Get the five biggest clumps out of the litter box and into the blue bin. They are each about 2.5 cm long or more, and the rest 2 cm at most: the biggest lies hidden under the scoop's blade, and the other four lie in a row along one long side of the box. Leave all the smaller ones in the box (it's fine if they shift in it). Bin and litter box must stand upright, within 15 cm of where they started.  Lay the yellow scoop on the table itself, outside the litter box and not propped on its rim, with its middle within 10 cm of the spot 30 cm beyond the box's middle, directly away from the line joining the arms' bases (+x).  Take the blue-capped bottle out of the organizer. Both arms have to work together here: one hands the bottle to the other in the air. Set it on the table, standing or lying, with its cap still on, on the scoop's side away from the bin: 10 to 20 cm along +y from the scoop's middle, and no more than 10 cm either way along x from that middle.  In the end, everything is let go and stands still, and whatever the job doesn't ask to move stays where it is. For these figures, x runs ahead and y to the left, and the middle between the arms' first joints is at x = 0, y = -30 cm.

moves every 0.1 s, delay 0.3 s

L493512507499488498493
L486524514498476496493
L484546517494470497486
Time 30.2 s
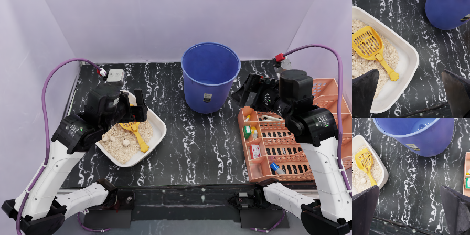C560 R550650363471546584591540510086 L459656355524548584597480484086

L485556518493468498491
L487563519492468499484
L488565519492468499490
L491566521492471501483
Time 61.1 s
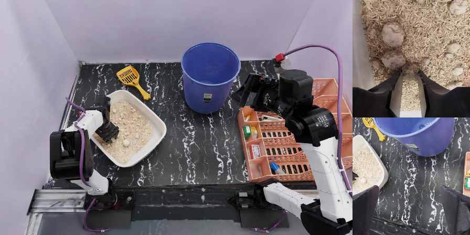C560 R550650363471546584591540510086 L421734363476595519565501576018

L500498502
L500498501
L500498501
L501498501
L501499501
L500499501
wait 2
L502483490496504499490
L503467479490508498490
L507445491499517499490
L510430504510524499490
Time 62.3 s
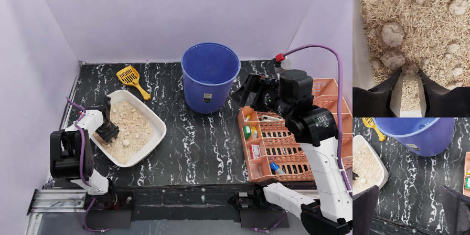C560 R550650363471546584591540510086 L421733363476595519565502576018

L516425508519530499490
L520426508522534499490
L523429507523536500490
L524431509524537501490
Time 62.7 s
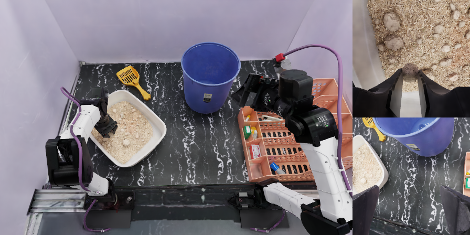C560 R550650363471546584591540510086 L422715365480593530576496565018

L525430513526537502490
L527429516529537502490
L530430519530537502490
L532430522532536502490
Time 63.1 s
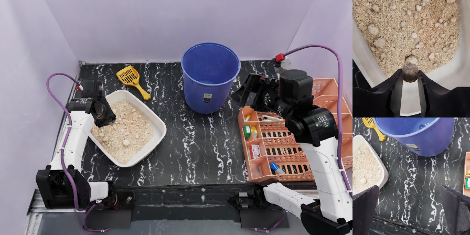C560 R550650363471546584591540510086 L427696367490584553590485540018

L533432524533534503490
L534434525533531503490
L531442525529523504490
L527447527526516504490
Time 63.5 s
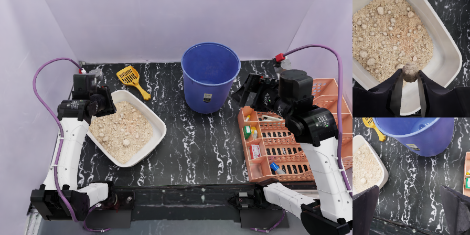C560 R550650363471546584591540510086 L434678371509568572598480507018

L541444534524514503490
L556441543524514502490
L571446549522515501490
L575453549521513501490
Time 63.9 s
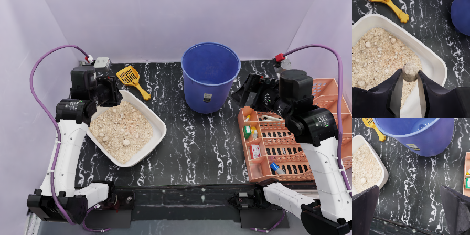C560 R550650363471546584591540510086 L443665376524552582597483482018

L573467546518511500490
L573474545517510500490
L572481543515510501490
L573483543515510501490
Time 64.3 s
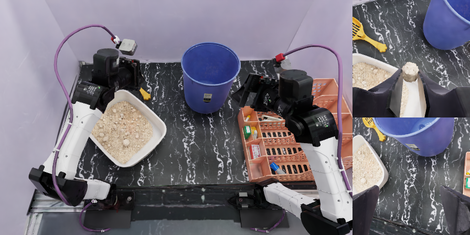C560 R550650363471546584591540510086 L466654388540542582592488462018

L574483542515511501490
L574483541515511501490
L574483542515511500490
L573485543515510499490
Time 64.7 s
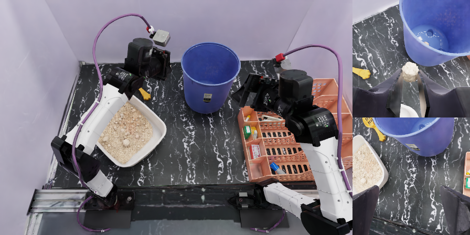C560 R550650363471546584591540510086 L490655399550538578586492449018

L568499543513508498490
L562514542510506499490
L548531536506503500490
L538538531504502501490
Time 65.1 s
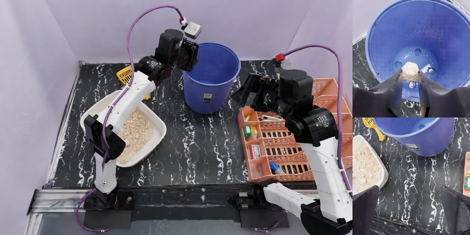C560 R550650363471546584591540510086 L514655412558532574579497439018

L523542522502501502490
L515535517502500502490
L509523513503500501490
L507519511503500501490
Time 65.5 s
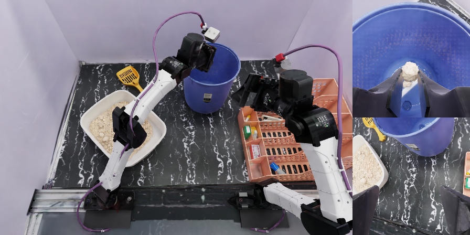C560 R550650363471546584591540510086 L530671421561535571576498435018

L506515509503500501490
L505512507503501501490
L503509504502501501514
L501507502502501502514
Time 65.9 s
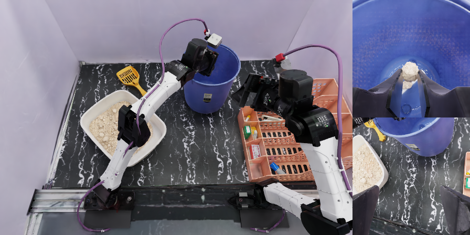C560 R550650363471546584591540510086 L532680424560538570576498436018

L502499504503501500513
L503494505505501499500
L503494505505501499500
L503494505505501499500
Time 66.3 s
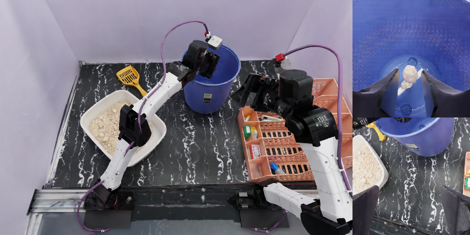C560 R550650363471546584591540510086 L532682424560540570577498436030

L503494505504501499500
L503494505504501499500
L503494505504500499500
L503493504504500499500
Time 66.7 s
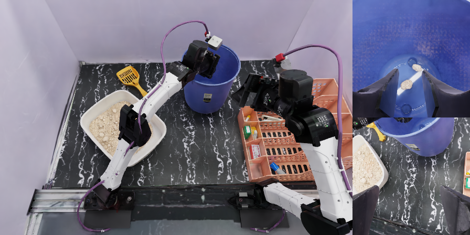C560 R550650363471546584591540510086 L532682424560540570576499436031

L502492503503500499500
L501493502
L501495501
L500498500
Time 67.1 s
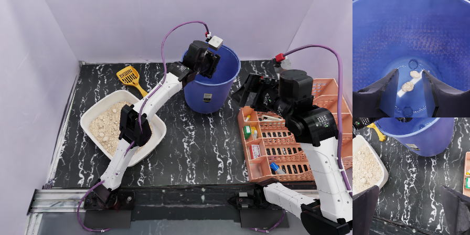C560 R550650363471546584591540510086 L533682425560538570576500435031

L500502499
L499504498
L499504499
L499504499
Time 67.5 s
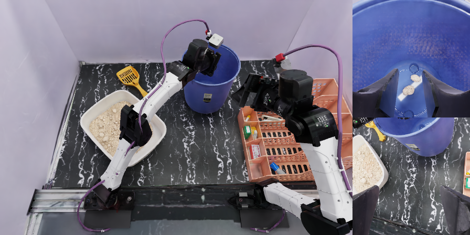C560 R550650363471546584591540510086 L534680426561535571576501435031

L499504499
L499504499
L499504499
L499504499
L499503499
L499503499
L499502499
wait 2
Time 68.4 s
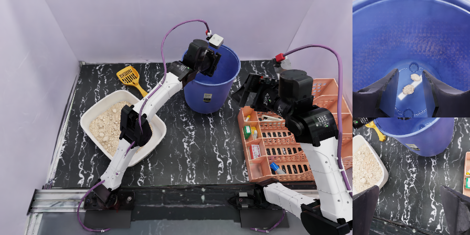C560 R550650363471546584591540510086 L533680426560536571576501435031

hold
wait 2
L500498500
L500496500
L500496500
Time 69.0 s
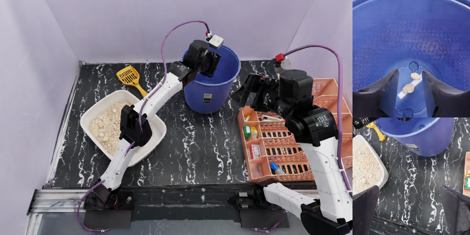C560 R550650363471546584591540510086 L533681425560537571576501435031

L500496500
L499474499505500496508
L497452497509501493508
L484437487509499492520
L472423477509497491514
L455418465506495491515
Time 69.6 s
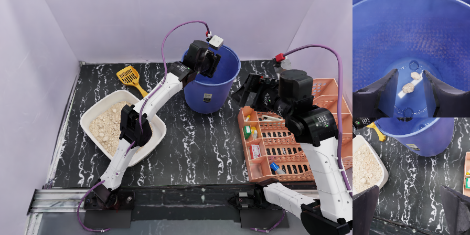C560 R550650363471546584591540510086 L533682425560537571576501435038

L445417461505493490506
L437440457500491492500
L429467459495489495500
L424492460491488499500
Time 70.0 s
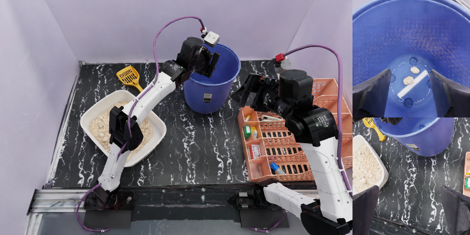C560 R550650363471546584591540510086 L525665415560533573577500436056

L423506459488488501500
L424510457488489501500
L426509456488489500500
L427509456490489499500
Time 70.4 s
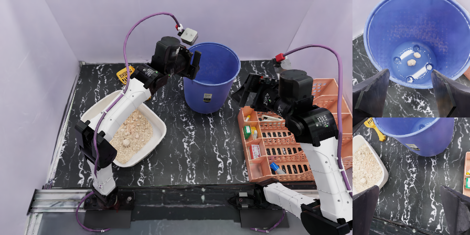C560 R550650363471546584591540510086 L506656402556533576582496442057

L431512457490490498500
L426531455485483499500
L422547453479478500500
L432553457475474499500
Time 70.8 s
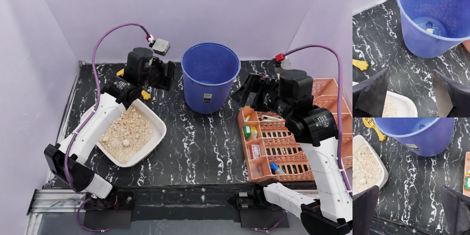C560 R550650363471546584591540510086 L483658389546541579588492453057

L442551463474472499500
L456546472474471499500
L461546476475470499500
L464550479475469498500
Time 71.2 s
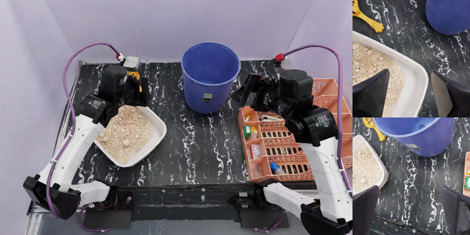C560 R550650363471546584591540510086 L462667375531552580595486473057

L465554481475468498500
L468559483474468498500
L471562485474468499500
L472567485473469500500
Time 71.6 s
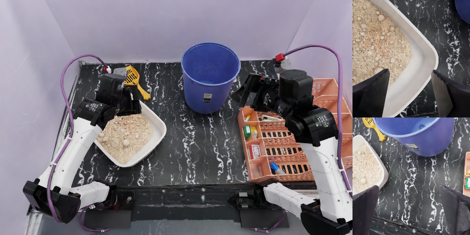C560 R550650363471546584591540510086 L451680368510570571598481505057

L472570483473470501500
L474566488476474501500
L476560493480477502500
L481551495485483502500
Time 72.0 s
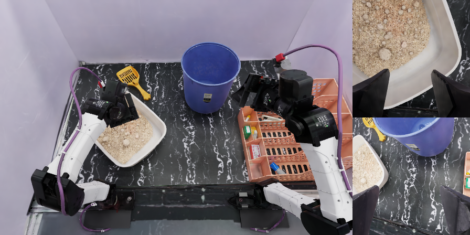C560 R550650363471546584591540510086 L445696366496584555593484532057

L484545495489488502500
L487536491491492502500
L488530488492494503500
L491519491494496502500
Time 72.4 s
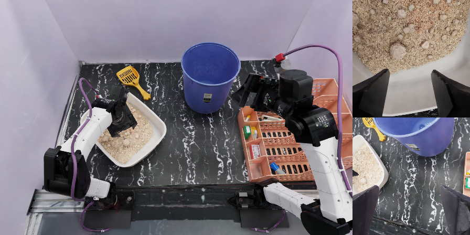C560 R550650363471546584591540510086 L440716363486593533585495552057

L492511493495496502500
L493506497497497502500
L493505497497497502500
L493505497497497502500
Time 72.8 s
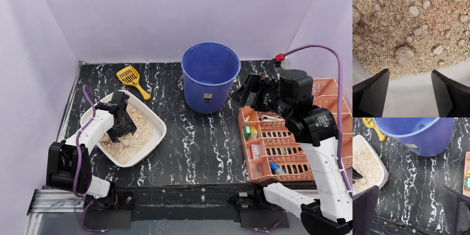C560 R550650363471546584591540510086 L438722361484595529584498554057

L493505495496497502500
L494505495496497502500
L496503495497498501500
L497501495
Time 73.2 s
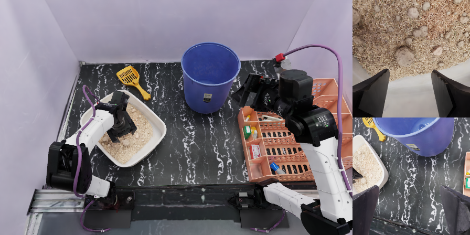C560 R550650363471546584591540510086 L438722361484595528584498555057

L498500496
L499500496
L500500497
hold
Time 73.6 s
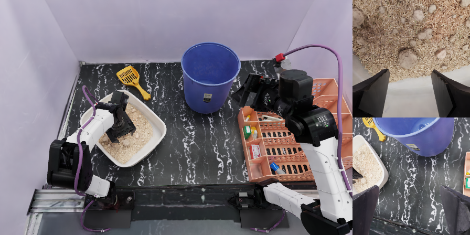C560 R550650363471546584591540510086 L437723361482595527583500556057

hold
hold
hold
hold
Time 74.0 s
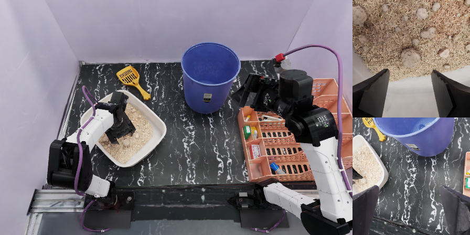C560 R550650363471546584591540510086 L437723360482595525582501557057

L502506508504500500500
L504513516507500499500
L503520514506500499495
L503524511504500499495
L502523504501500500495
L502521499499500500500
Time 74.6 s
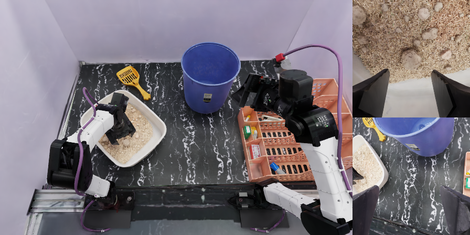C560 R550650363471546584591540510086 L437725360482595526582500557057

L502513502
L502507505
L503503507502501500485
L503502507502501500485
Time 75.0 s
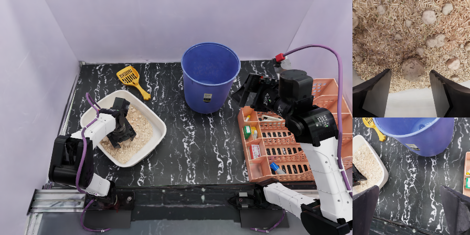C560 R550650363471546584591540510086 L436732358482595524582501557052

L502502505502501500489
L502502505
L502501505
L501501503
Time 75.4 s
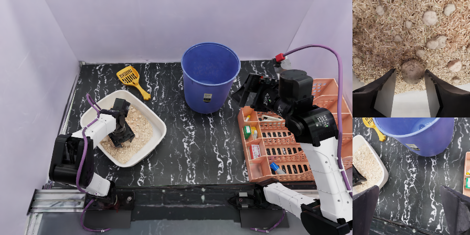C560 R550650363471546584591540510086 L436733359482595524582501557037

hold
L501499501500500500462
L500499500500500500462
L500499500500500500474
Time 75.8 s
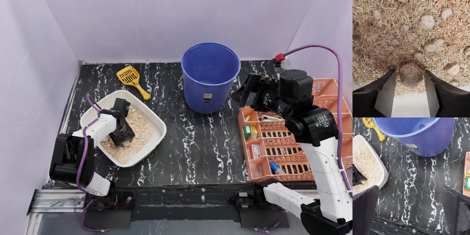C560 R550650363471546584591540510086 L437734360482595525582500557037

L500499500500500500473
L500499500500500500473
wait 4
L498484488494503501490
L495468475488507503490
L501444489497514502490
L507425507510521500490
L515416517521528497490
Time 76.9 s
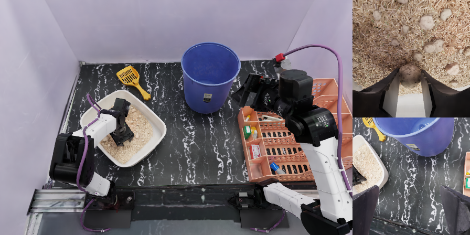C560 R550650363471546584591540510086 L436733359481595523582502557027

L519416516525532497490
L522419514526534497490
L526419516527535496490
L529418520529535496490
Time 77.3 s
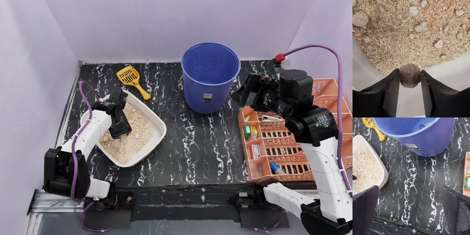C560 R550650363471546584591540510086 L438710361487591540592496540027

L533416523531535496490
L538417526533536496490
L542417529536536495490
L538425528534530496490
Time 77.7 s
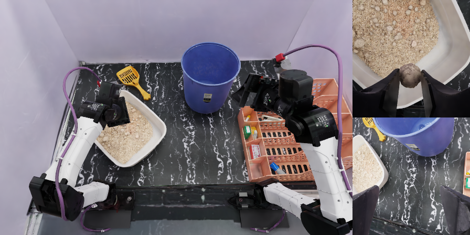C560 R550650363471546584591540510086 L443690365501579561598488514027

L533433526531524497490
L540433531528520498490
L549431538526518497490
L565431546525518496490
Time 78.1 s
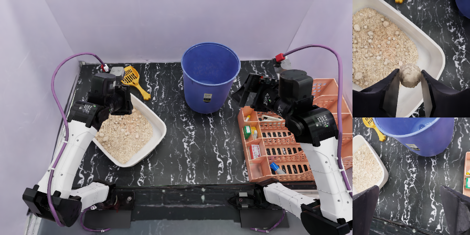C560 R550650363471546584591540510086 L451672371522560577597487482027

L572438551523517496490
L576451550521516497490
L576458550519515497490
L575467548518513498490
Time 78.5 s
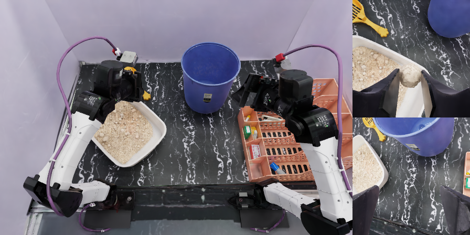C560 R550650363471546584591540510086 L467659381537546581593489464027

L574472546516513498490
L574473546516513498490
L575472546517513497490
L574476547516512496490
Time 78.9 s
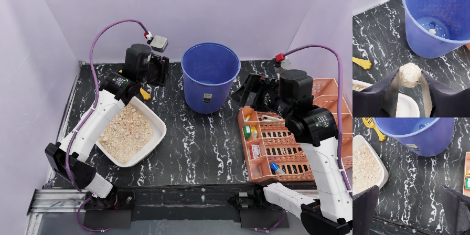C560 R550650363471546584591540510086 L487656394547541578587493452027

L573482545515512496490
L568496544513510496490
L564508542511508496490
L551523534507507497490
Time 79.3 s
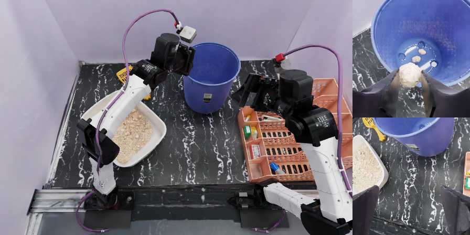C560 R550650363471546584591540510086 L509657408554536576582498442027

L542529528505506498490
L528530519503505499490
L521524514503504499490
L516512509504504498490
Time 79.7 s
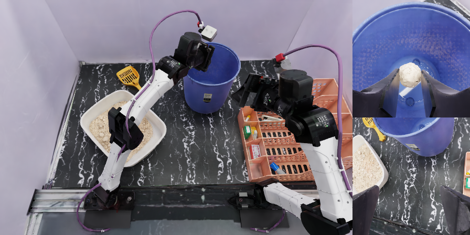C560 R550650363471546584591540510086 L527669421558535574579500438027

L515507507504504498490
L513502505504504498490
L512501504504504498490
L510498501503504498514
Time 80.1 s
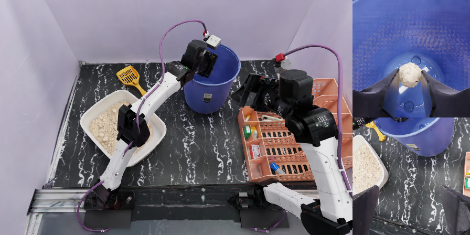C560 R550650363471546584591540510086 L530681424557540572578500438027

L508495499503504498514
L509488500504504497513
L510483502505504496500
L510482502505504496500
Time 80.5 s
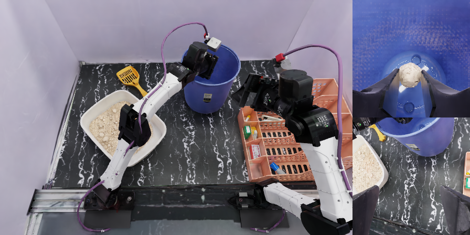C560 R550650363471546584591540510086 L531685425556542571578500438038

L510482502506504496500
L509484501505504497500
L509486500504504497500
L509486500504504497500
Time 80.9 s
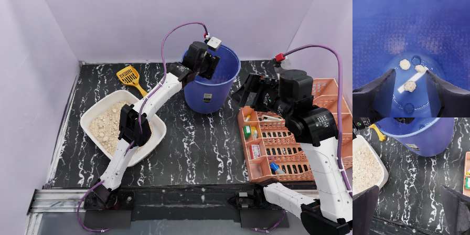C560 R550650363471546584591540510086 L531684425557541572578500438040

L509486500504504497500
L507488500504504498500
L506491499503503498500
L505494499502503498500
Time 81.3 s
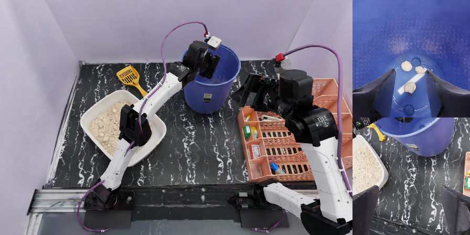C560 R550650363471546584591540510086 L532683426557540572578500438040

L504495500
L502496501
L501498501
hold
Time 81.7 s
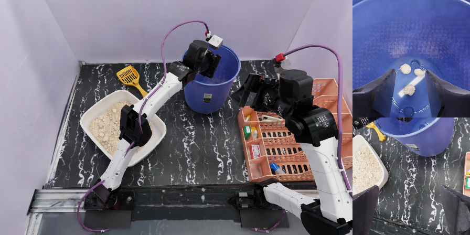C560 R550650363471546584591540510086 L533681425559538571576501436040

hold
hold
hold
hold
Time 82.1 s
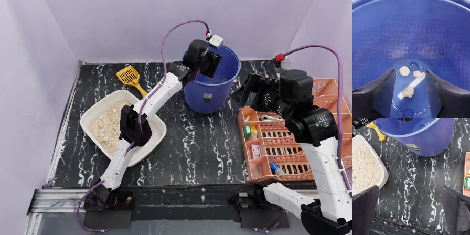C560 R550650363471546584591540510086 L533681425560537571576501435040

L499471500507500495500
L499442499514501489500
L481445479509504494505
L461454456502507501505
L442447447501509504500
L434437450503509503500
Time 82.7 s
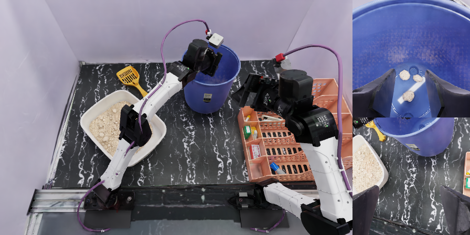C560 R550650363471546584591540510086 L534678426562532572576501435040

L422456455501508506500
L414488456495508510500
L413516451490509514500
L416527447488510515500
